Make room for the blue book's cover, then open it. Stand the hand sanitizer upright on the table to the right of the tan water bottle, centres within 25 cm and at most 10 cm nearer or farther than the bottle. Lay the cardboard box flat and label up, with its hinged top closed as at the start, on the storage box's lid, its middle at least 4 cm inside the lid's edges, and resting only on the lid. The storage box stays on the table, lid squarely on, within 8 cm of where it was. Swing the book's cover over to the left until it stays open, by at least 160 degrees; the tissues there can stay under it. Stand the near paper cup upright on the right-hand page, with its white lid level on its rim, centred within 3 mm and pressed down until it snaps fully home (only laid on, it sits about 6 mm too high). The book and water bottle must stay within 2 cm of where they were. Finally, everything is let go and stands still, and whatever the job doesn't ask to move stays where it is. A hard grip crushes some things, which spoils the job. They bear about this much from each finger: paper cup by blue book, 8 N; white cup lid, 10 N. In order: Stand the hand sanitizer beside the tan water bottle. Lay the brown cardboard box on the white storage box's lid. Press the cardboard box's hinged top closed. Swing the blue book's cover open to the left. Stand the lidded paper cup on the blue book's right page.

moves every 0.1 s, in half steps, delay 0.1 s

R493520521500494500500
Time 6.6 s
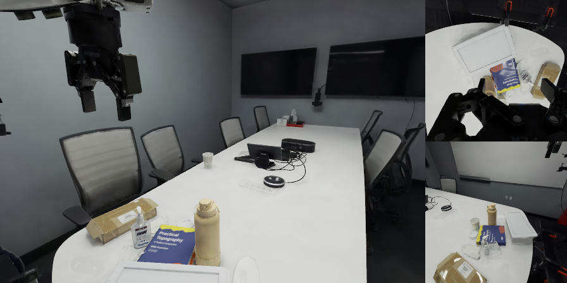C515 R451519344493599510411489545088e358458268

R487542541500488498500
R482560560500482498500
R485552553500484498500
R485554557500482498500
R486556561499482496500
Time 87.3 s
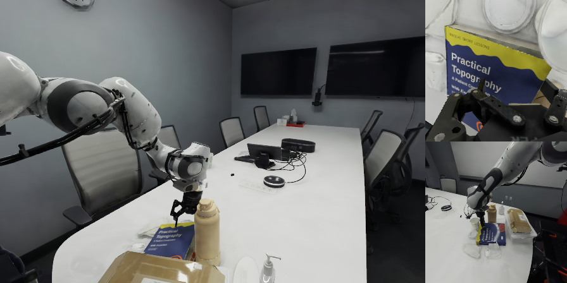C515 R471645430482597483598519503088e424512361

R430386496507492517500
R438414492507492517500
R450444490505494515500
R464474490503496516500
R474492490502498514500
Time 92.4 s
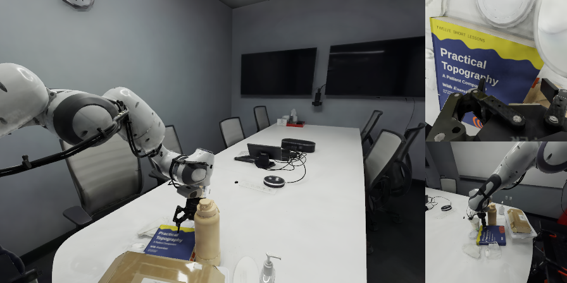C515 R473651427479596481598522504088e425519362

R510522510503504495500
R510522510503504495500
R510524510503504495500
R510524510503504495500
R510518510503504493500
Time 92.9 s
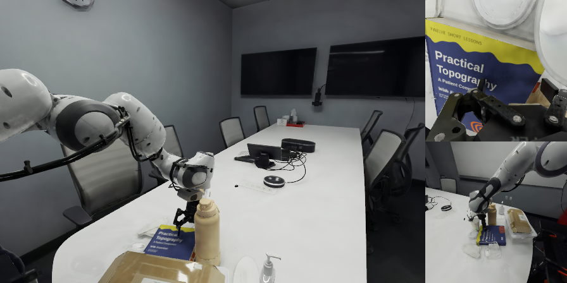C515 R473654427479596481597522504088e425522362

R510512510503504493500
R508508511503504495500
R508504509503504495500
R508504509503504495500
R507504507503504495500
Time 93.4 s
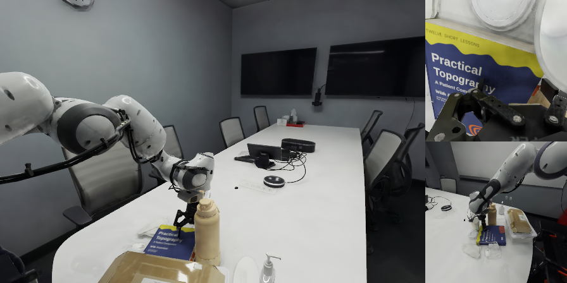C515 R473656427480596481598521504088e425523362

R505504505
R503504504
hold
hold
hold
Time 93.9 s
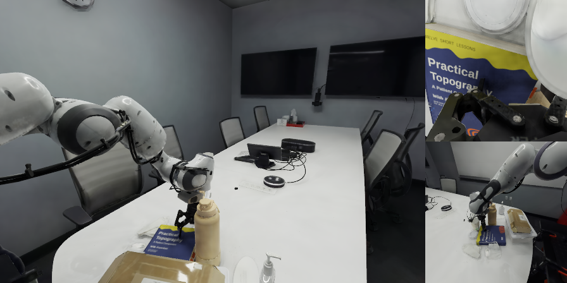C515 R474656428481597483598519503088e425523362

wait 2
R492498499
R486498500
R484498501
R480498501
R478494502
R480494499
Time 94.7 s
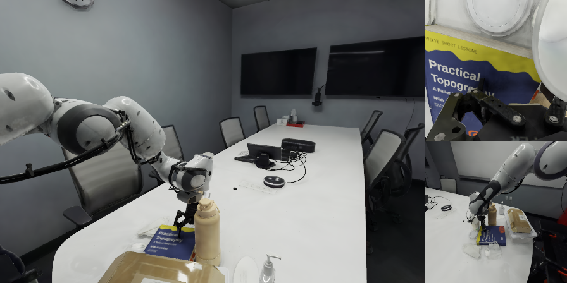C515 R473657429482597483598519503088e425523363

R481494497
R483496497
R487496494
R487496494
R487496494
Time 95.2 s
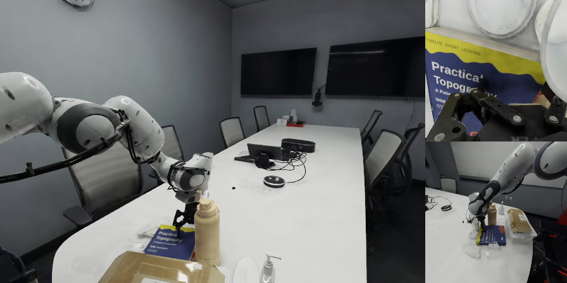C515 R472657430482597483598519503088e425523363

R489496494
R491494495
R496494499
R498494498
R498494498
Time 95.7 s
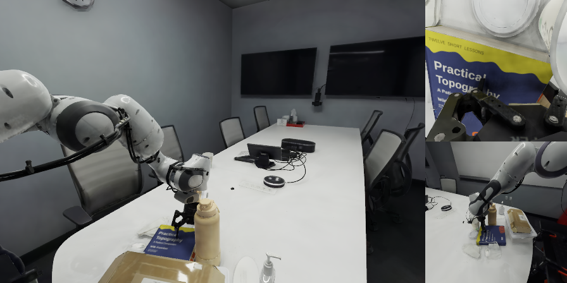C515 R471657429482597483598519503088e424522363

R498494498
R492496499
R488496500
R488498502
R488498502
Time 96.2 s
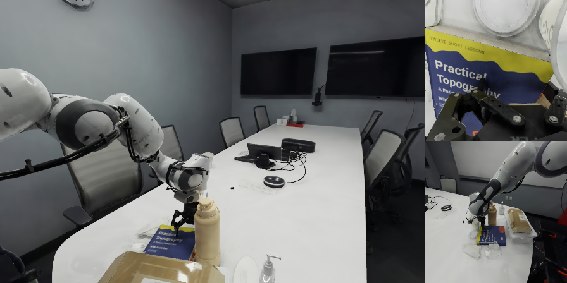C515 R471656429482597483598519503088e424521363

R488492502
R486486502
R484478503
R482472503
R480462503499500504500
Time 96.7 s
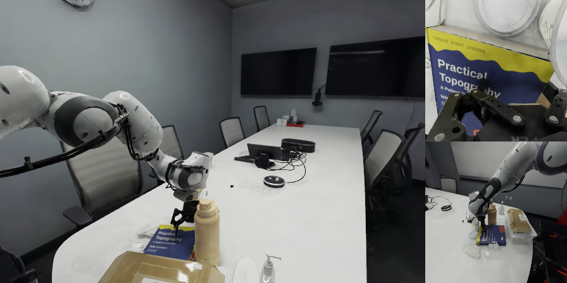C515 R470654429482597483598519503088e424519363

R478454504499500506500
R474442504499500508500
R468430505500500510500
R462418504502500510500
R456410503502500512500
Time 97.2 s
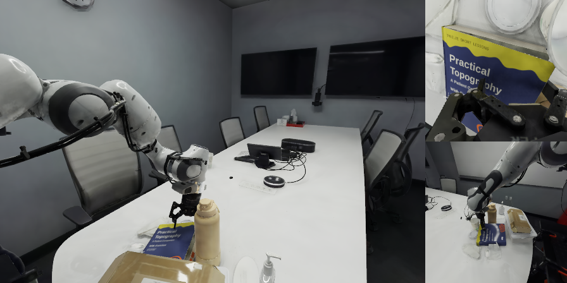C515 R469646430481597483598520503088e423512361

R447402499504496513500
R439396496507492515500
R448424495506492513500
R460452493504494511500
R476478492504498510500
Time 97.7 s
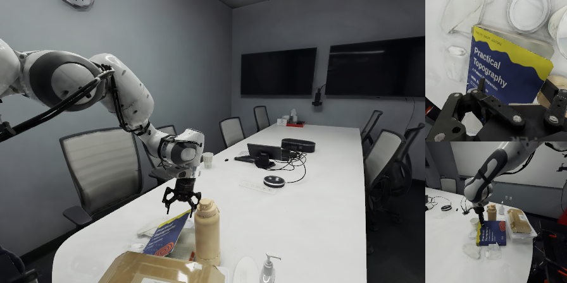C515 R462630431479597485597522507088e421500358

R486496492502498510500
R491502495502500510500
R494504499504500510500
R494502503503500508500
R494502503
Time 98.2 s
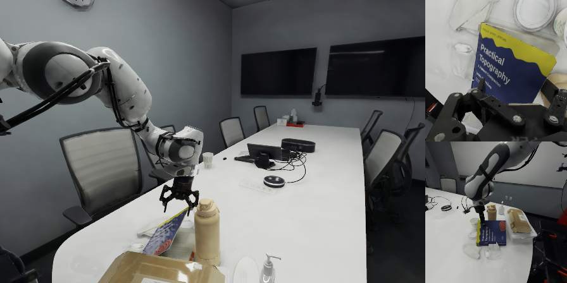C515 R460628429477596485597525507088e420496357

R495502505
R497502505
R497502505
R499502506
R501502506
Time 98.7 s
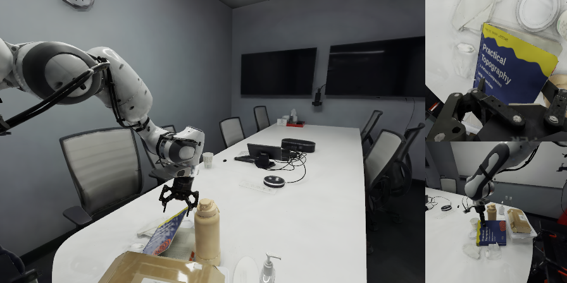C515 R460628429475596486596527507088e421496356

R503502506
R505502505
R505502505
R479476493509482503493
R453450484517464505493
R431434473522450498480
R418424461522444488486
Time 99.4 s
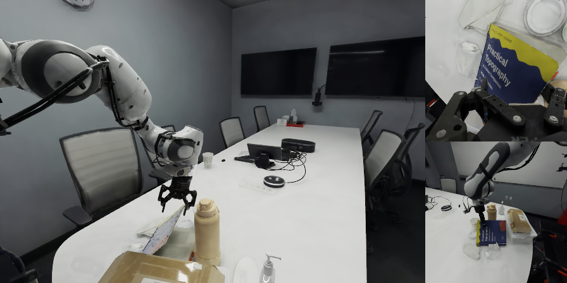C515 R456627430473595487594529518079e420494356

R407430457520444476475
R399438452515446467486
R396456473510454464487
R398470495508460462500
R412488529506470466500
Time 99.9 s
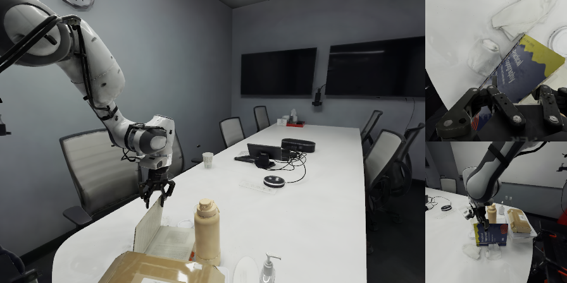C515 R438618430486599490585517549053e410479351

R426502553505478471500
R432516554505488471500
R431530548503494471500
R432550542503496469512
R431566538501498469512
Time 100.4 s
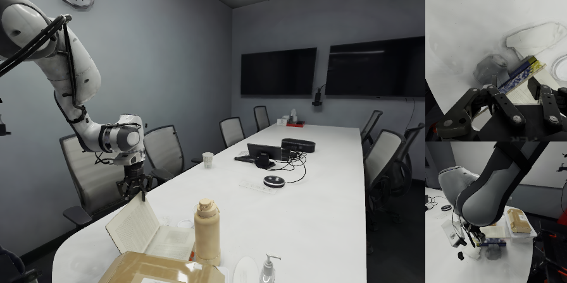C515 R420619437499599490580507560053e400477355

R444582538503498471525
R454592540504498473515
R468596540504498477522
R478596538505500479512
R486590535507500483508e442570554
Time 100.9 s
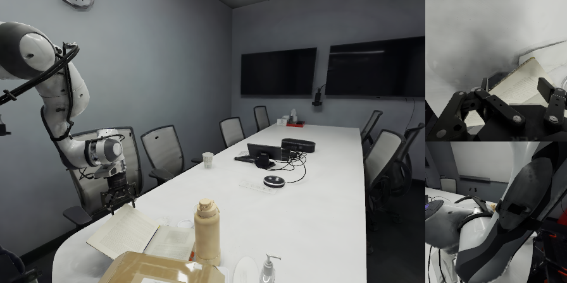C515 R403634441514598486579498561084e388486367

R489584532508498485500e437566547
R487566531508498486500
R478550528509500490500
R478506528509500492500
R482468527509502494500e455484496
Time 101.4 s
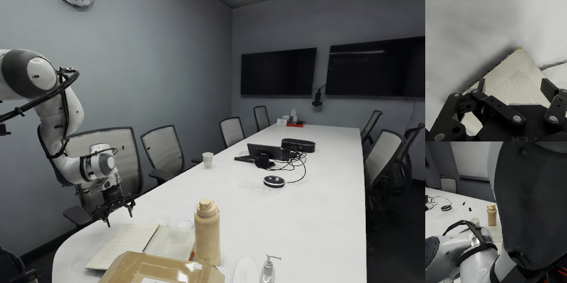C515 R397648444520597486578493562088e379496374

R494422523508502497500e459448476
R501386516508502497500
R507398507
R511422492
R513454482
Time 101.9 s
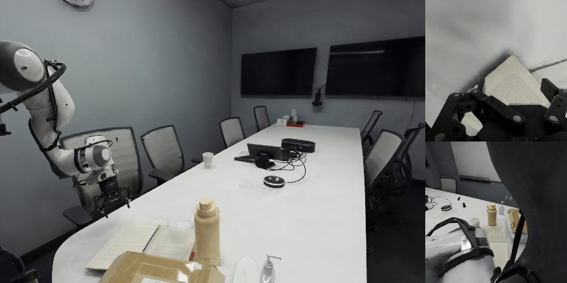C515 R394639449522597489579489561088e374493373

R512476478
R511486480
R509484484
R507482491
R504484497
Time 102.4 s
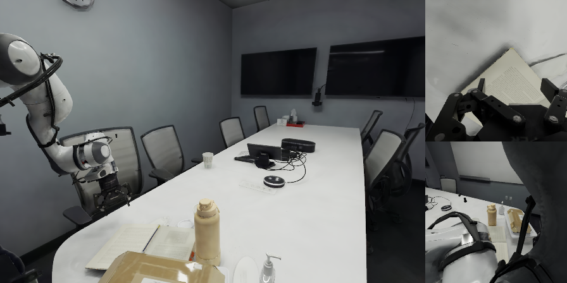C515 R395636447522597488579490561088e374490371

R500490500
R498496502
R499502504
R499506504
R501506504
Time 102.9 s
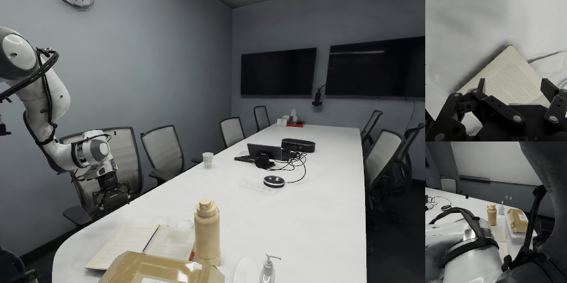C515 R396634446522597489578489561088e374487369

R501506504
R501506504
R501506504
R501506504
R501506504
R501504504
R501504504
R501504504
R501502504
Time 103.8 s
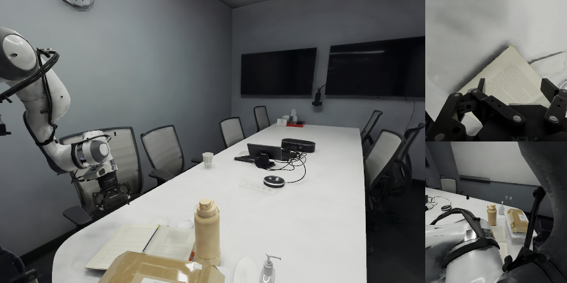C515 R395634446522597489578489561088e374488370

R501500506
R501500504
hold
hold
hold
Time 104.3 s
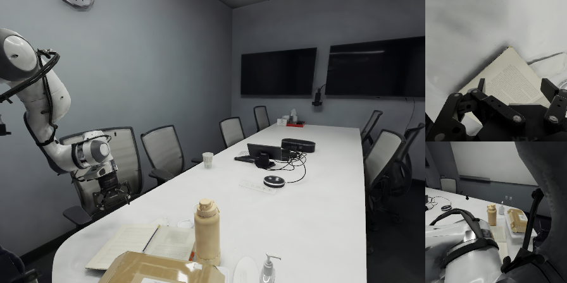C515 R395634447522597490578489561088e374488370

hold
R502500500e502500500
R502500500498498500500e502500500
R504500501498494500500e504502501
R509500503496490503500e504502501
R511500504496486503500e507504503
R515500506494482503500e509504503
R517500505494480503500e511506504
R517502507492476503500e513508504
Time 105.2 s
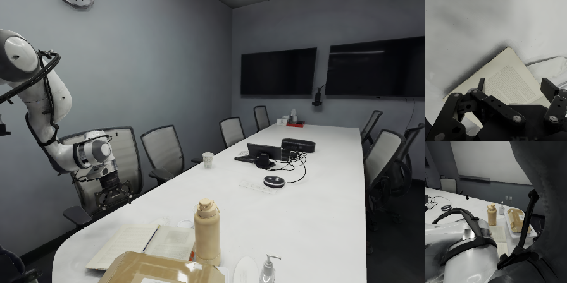C515 R397635448522597490574490567088e374489370

R520502509491472506500e513508504
R522502508491470506500e515510506
R522502508489466506500e515510506
R524502508489464506500e517512505
R526502510487462506500e517512505
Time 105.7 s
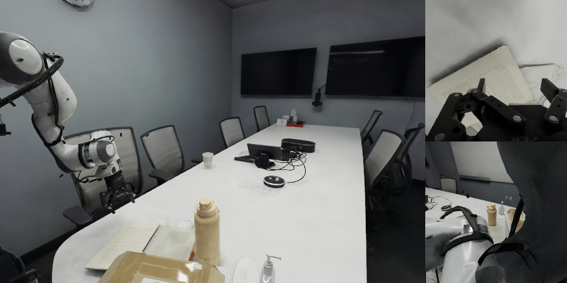C515 R401635450521597491560495580088e376490371

R526502510487458508500e519514507
R528502509487456508500e521514507
R530502511485454509500e523516506
R532504511485452509500e523516506
R532504511486450511500e525518506
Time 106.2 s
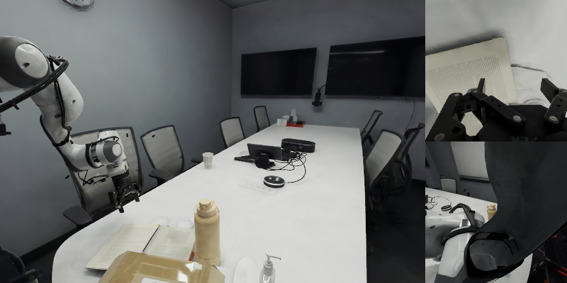C515 R407635453521597491537501593088e379492372

R532504511486448511500e525518506
R532504511484446511500e527518506
R532504511484444511500e527520506
R535504512484444511500e529520505
R537504512486442513500e529520505
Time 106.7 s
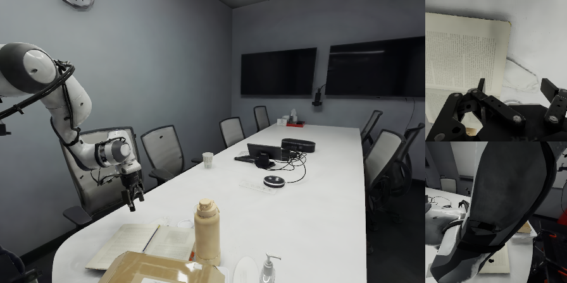C515 R415636455519598490503509600088e383495373

R539504512486440513500e529520505
R538504510486440513500e531520505
R540504509486440513500e531522503
R540504509486438513500e531522503
R540504509486438513500e531524503
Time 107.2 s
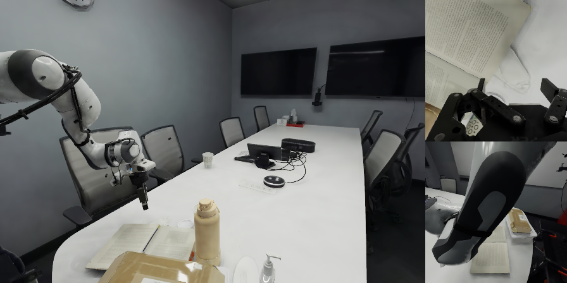C515 R423637457517598490465515593088e388498374

R540504507486438513500e531524503
R540504507486438513500e531524503
R542504507488436514500e531524501
R542504507488436514500e533524501
R544504507488438514500e533524501
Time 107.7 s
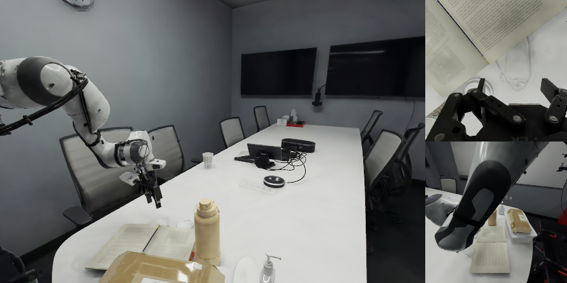C515 R432637459515598490431517570088e392502374

R544502507490438512500e532524499
R544502507490438512500e530524499
R541502505490440512500e530524499
R541502503490440512500e530524499
R541502503492442512500e530524497
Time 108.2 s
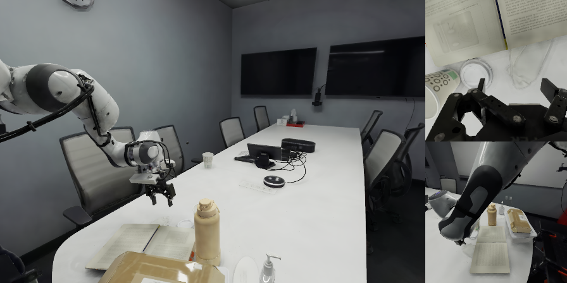C515 R440638459513599490410515540088e397505374

R541502503492442512500e530522497
R539502504494444511500e528522497
R539502502494446511500e528522495
R537502502494448511500e526522496
R535500502494450511500e526522496
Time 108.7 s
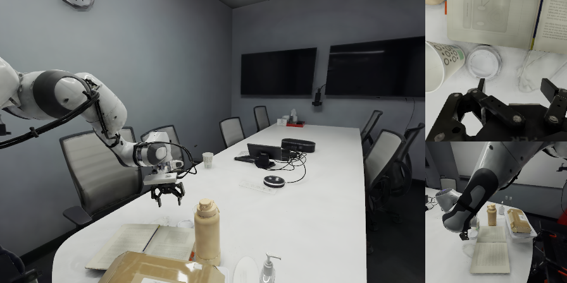C515 R449639459511599491401511501088e402509373

R535500502496450511500e526522496
R533500503495452509500e524520496
R533500501495456509500e523520494
R530500499495458509500e523518494
R528500499497462509500e521518494
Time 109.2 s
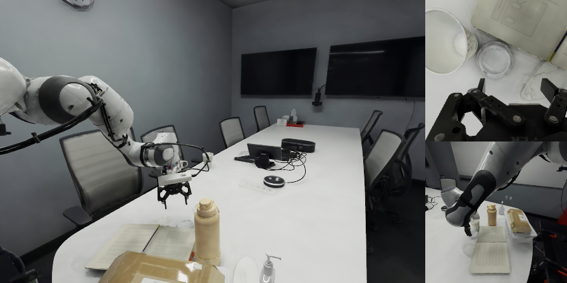C515 R456639459509599492405506471088e405512373

R526498500497464509500e519516495
R524498500497466507500e517516495
R520498501497470507500e517516495
R518498501497472507500e515514495
R516498501497476507500e515514495
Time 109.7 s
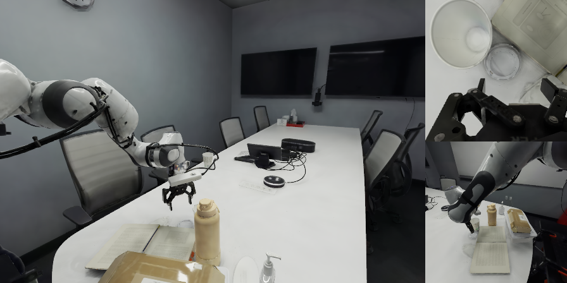C515 R461640458507599493413503450088e408514372

R514498502499480506500e513512496
R512498502499484504500e511510496
R508496501499488504500e510508496
R504496501499492504500e508506497
R500496502e506504497
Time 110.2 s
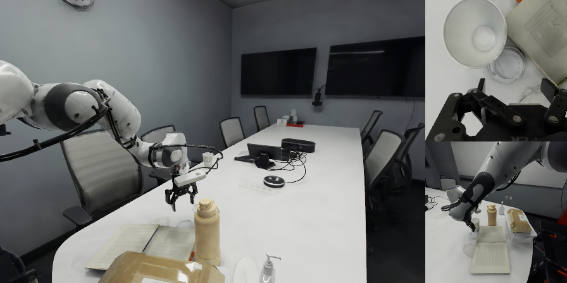C515 R464640458507600493420501440088e409515372

R500496502
R500496502
R500496500
hold
hold
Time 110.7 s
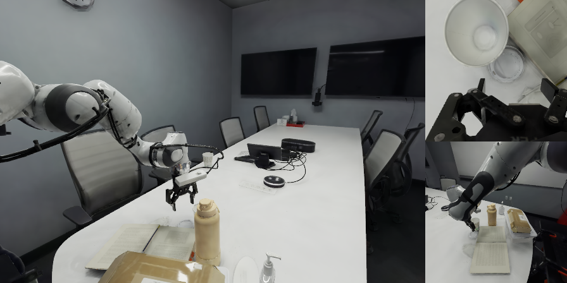C515 R464640458506600493421500439088e410515372

hold
hold
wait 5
R504522497500502498500
R505546495
R507568495500506498500
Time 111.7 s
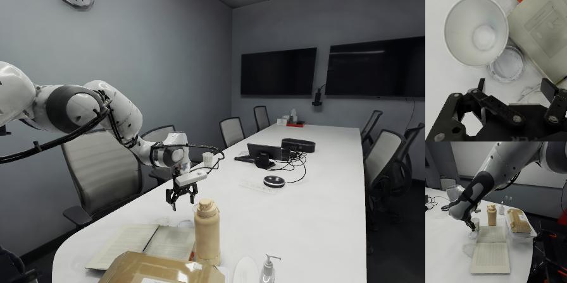C515 R463640458504600492421499439088e410517371

R511580496502506498500
R512562502504506497500
R514556508505506495500
R512546512505506495500
R511536514505506495500
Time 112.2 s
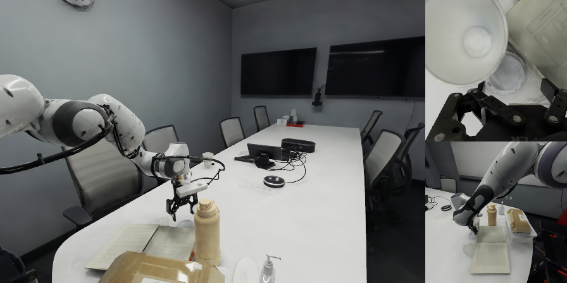C515 R463651455503599490420497440088e411524372

R511534514505506495500
R510532512505506495500
R510528510505506495500
R510524510506506497500
R510522510506504497500
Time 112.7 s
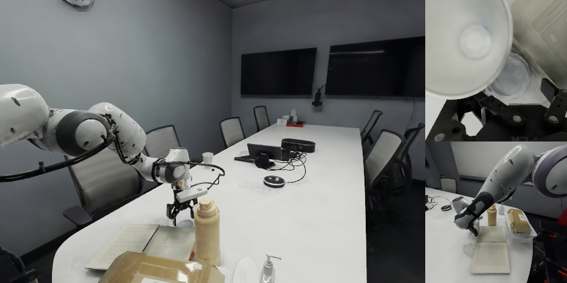C515 R463657455504599490420497440088e411530372

R510522510506504497500
R508522509506504497500
R507522507506504497500
R505518507506504497500
R505514507506504497500
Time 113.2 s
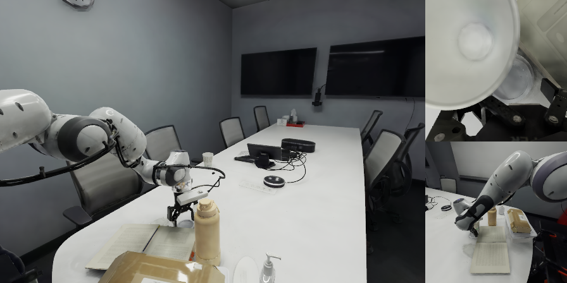C515 R464660455504599491420497441088e412533372

R505510507504504497500
R505506507504504497500
R505504507504504497500
R507504507504504497500
R505502507504504497500
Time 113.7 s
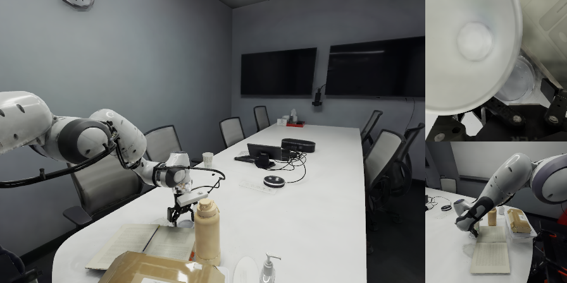C515 R464661455504600491420498441088e412534372

R505502505
R503502504
hold
hold
hold
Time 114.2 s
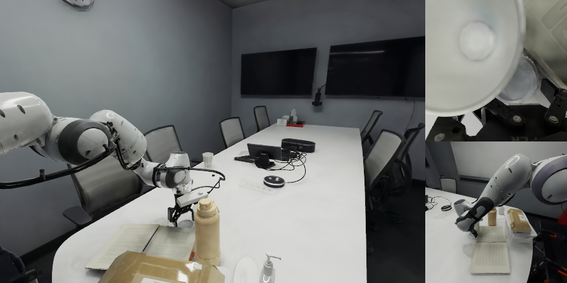C515 R465662456505600492418499442088e412534372

hold
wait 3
R498500500500500500487
R500500498500500500487
R500500498500500500490
hold
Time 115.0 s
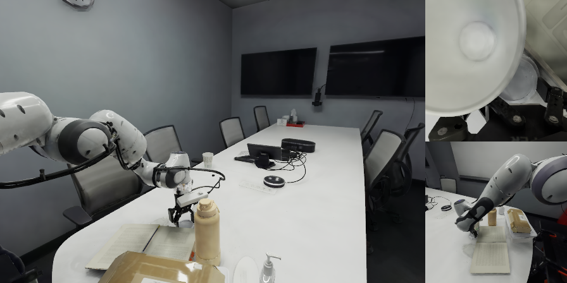C515 R465662456505600493418500442075e411534372

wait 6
R498506498
R498512498
R498518498
R498524498
R498522498
R498522498
R496500503
R493478507
R485450509
R475422510
R474394517498498500500
R473374521498496500500
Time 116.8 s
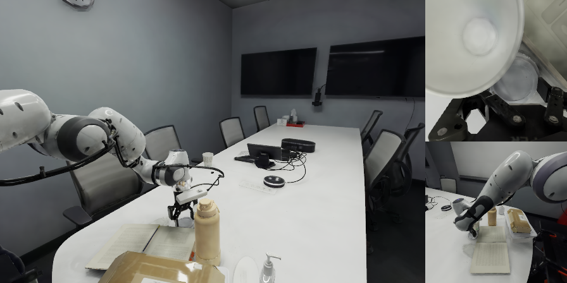C515 R464658459506600494419501442076e411532373

R486366537496488501500
R498364547492482503500
R519370539492470503500
R540378534494462501500
R547416502494466501500
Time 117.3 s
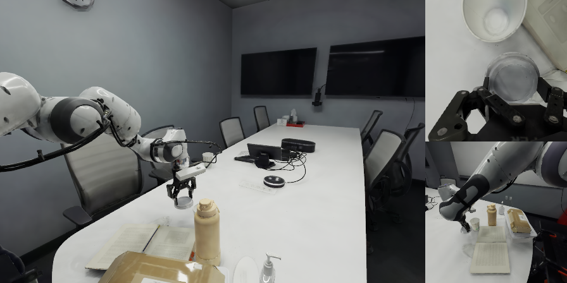C515 R463635469507600496424502435076e409522373

R545452476494472501500
R539478457492480501500
R528490453492484503500
R519490456494486503500
R512486465496486501500
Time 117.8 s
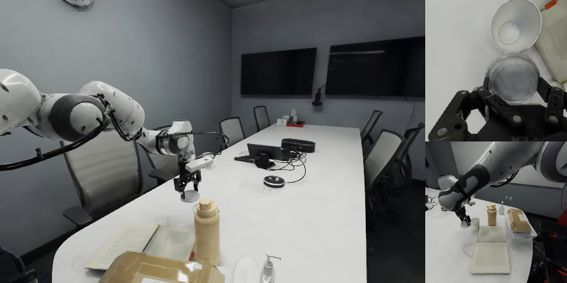C515 R471629467507600495433501426076e411520372

R509482470496486501500
R507482472496488501500
R508482474498488500500
R510482474498488500500
R507484479498490500500
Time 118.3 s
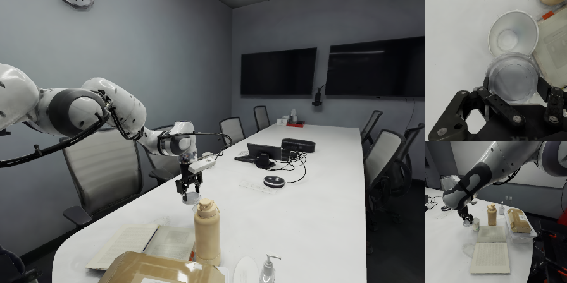C515 R473629463507600495436500423076e412517371

R503484483498492500500
R500484488498492500500
R498484490498492500500
R499484492498494498500
R501484492498494498500
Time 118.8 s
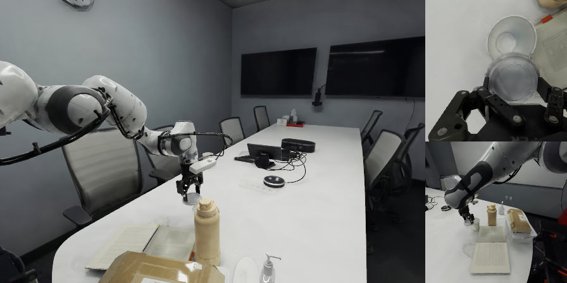C515 R473629461507600495437500422076e413516370

R501486492
R501490494
R501496496
hold
hold
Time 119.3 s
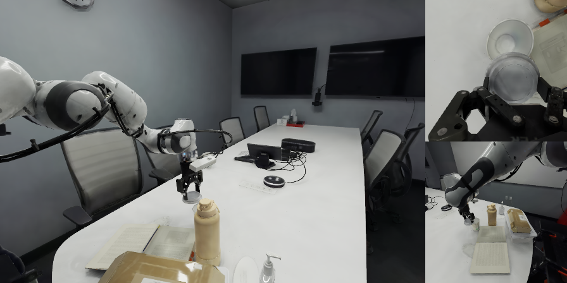C515 R473626461507600494439500421076e413513369

hold
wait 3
R522504486
R538506475
R540506473
R544508470
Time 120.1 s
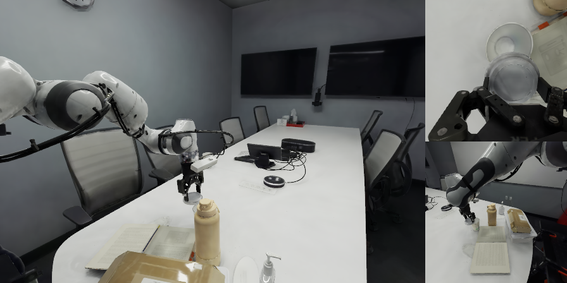C515 R475627459507600494439499421076e414513368

R540508473
R533508478
R529508481
R522506486
R517510491
